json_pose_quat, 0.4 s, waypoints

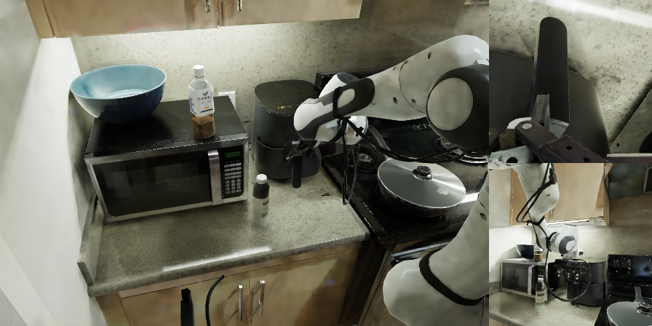R 636 43 134, 33 20 -92, -29 95 10, 88. Camera -192 411 770, 79 -18 -59, -22 -97 0
{"arm": {"position": [0.636, 0.043, 0.134], "rotation": [0.182, -0.137, 0.971, 0.075], "gripper": 0.088}}

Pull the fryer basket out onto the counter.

{"arm": {"position": [0.661, 0.011, 0.151], "rotation": [0.176, 0.052, 0.983, -0.009]}}
